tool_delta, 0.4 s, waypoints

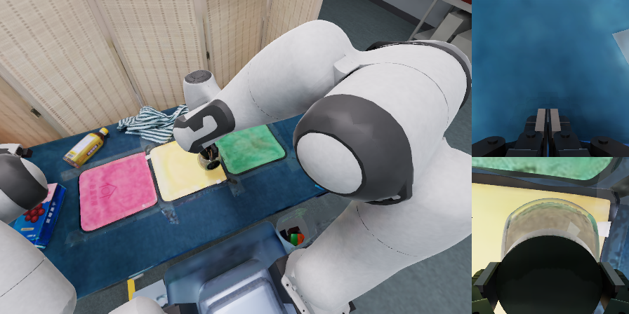R -106 672 472, -3 100 0, 50 2 -87, 61. L -794 782 393, -15 98 15, 98 13 12, 1. Camera 817, 0 83 55, 100 0 0

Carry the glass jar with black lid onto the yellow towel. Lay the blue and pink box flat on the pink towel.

R435467532498503501460 L436506483503499487499
